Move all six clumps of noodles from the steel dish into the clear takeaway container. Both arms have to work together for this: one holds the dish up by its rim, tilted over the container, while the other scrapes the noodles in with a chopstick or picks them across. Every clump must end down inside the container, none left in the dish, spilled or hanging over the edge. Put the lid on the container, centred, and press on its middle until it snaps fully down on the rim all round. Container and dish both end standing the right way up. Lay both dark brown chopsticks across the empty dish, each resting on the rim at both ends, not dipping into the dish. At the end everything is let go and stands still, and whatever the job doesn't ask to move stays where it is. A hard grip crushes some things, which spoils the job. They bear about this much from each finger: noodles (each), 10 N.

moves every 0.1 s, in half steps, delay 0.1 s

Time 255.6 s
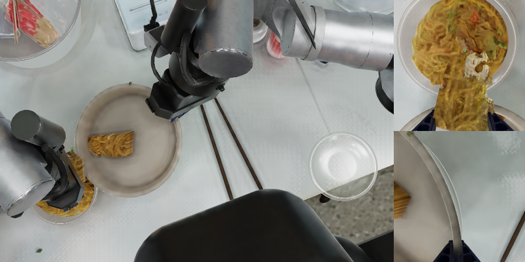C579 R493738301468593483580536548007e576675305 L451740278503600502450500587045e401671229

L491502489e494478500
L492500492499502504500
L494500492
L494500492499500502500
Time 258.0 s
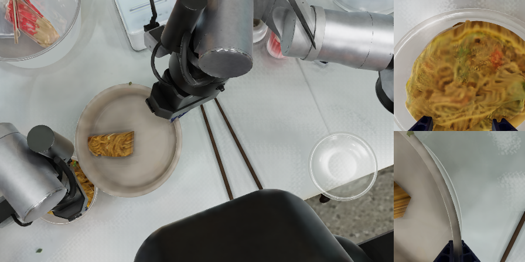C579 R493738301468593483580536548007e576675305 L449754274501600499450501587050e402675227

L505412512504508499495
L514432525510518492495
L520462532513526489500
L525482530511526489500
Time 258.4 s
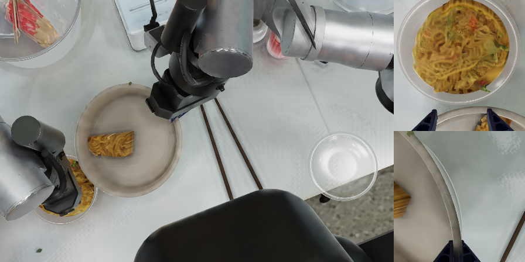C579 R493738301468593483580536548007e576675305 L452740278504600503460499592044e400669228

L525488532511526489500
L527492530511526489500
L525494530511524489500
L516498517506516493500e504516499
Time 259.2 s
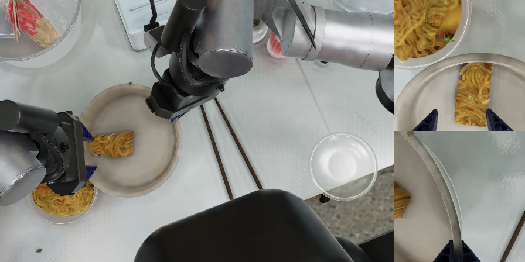C579 R493738301468593483580536548007e576675305 L460737287519597512490490599044e402671229

L508498508503506497500
L506498508503506497500
L508498510504508495500
L509498511504508495500
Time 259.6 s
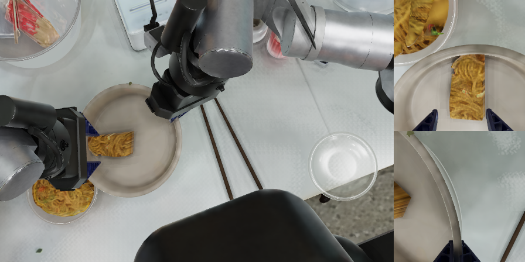C579 R492738301468593483580536548007e576675305 L462737289523597513496488599044e402672229

L508498508503506497500
L505498505
L501498502
hold
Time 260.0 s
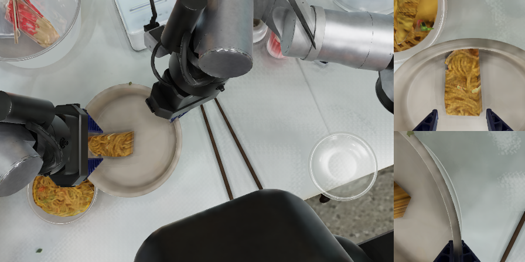C579 R492738301468593483580536548007e576675305 L463737290525596513499486599044e402673230

hold
L508516502
L512532503
L509534498
L504526499
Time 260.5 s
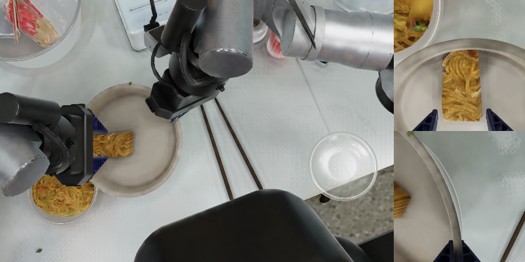C579 R492738301468593483580536548007e576675305 L464740291525596514499486599044e403675230

L504524501
L506522500498500499500
L504518499
L502512501
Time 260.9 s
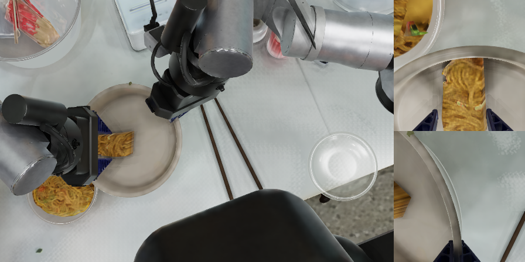C579 R492738301468593483580536548007e576675305 L466745291525596513499486599044e404677230

L502512501
L502512501
L502514501
L502514501
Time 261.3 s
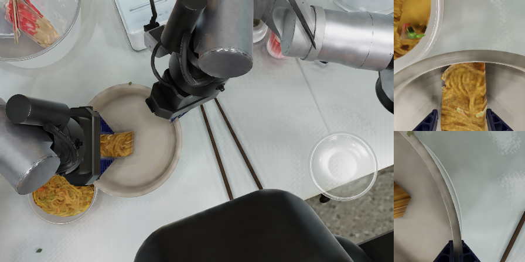C579 R492738301468593483580536548007e576675305 L466747291525596513499486599044e405678231

L502508499498500499495
L501504498500500500495
L498502499500500500495
L498502499500500500495
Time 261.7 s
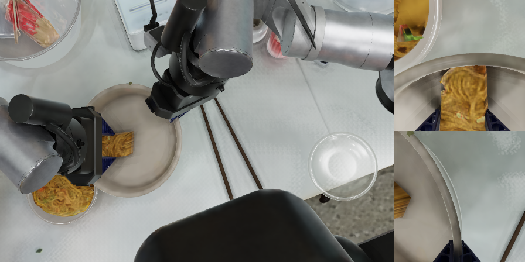C579 R492738301468593483580536548007e576675305 L466748291526596513499487599039e405679231

L498500499500500500495
L498500499500500500495
hold
hold
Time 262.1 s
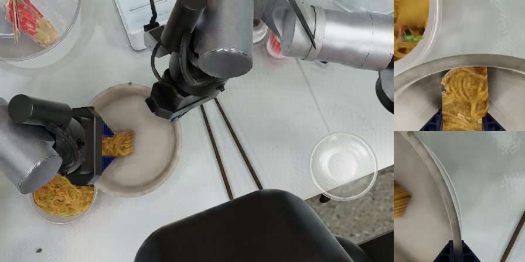C579 R492738301468593483580536548007e576675305 L466748291526596513499487599034e405679231

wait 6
L495482496
L491464495
L483450493499500502500
L478446488499500504500
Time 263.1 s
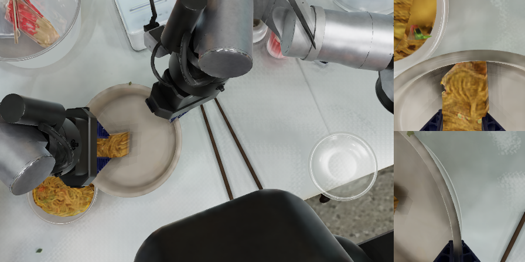C579 R492738301468593483580536548007e575675305 L464744290525596512499488599034e404676230

L464468474496500514500
L453490460493502519500
L465500468494502515500
L470502473494500513500
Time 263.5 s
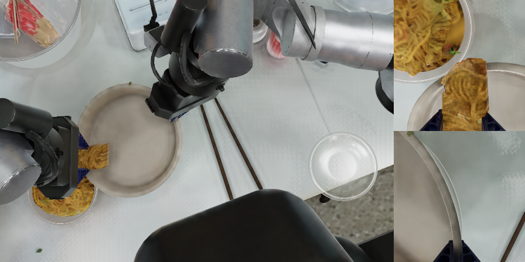C579 R492738301468593483580536548007e575675305 L456738284516598508500491600034e401671228

L468504473492502512500
L468506475494502513500
L477504479495500509500e498502493
L484502483496500507500
